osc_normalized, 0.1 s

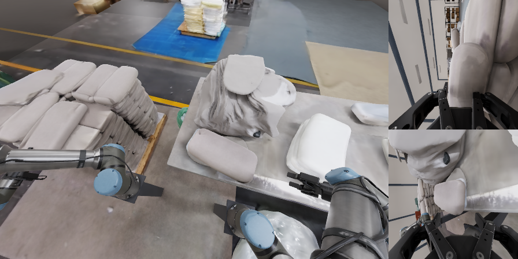R 230 -498 222, 28 74 -61, -22 -58 -79, 88. L 42 976 130, 99 16 0, 0 0 -100, 50. Camera 37 -77 848, 49 13 -86, 25 -97 0

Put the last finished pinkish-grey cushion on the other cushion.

[0.000, 0.000, 0.000, 0.000, 0.000, 0.000, -1.00, 0.002, -0.004, 0.158, 0.005, -0.001, -0.005, 0.78]
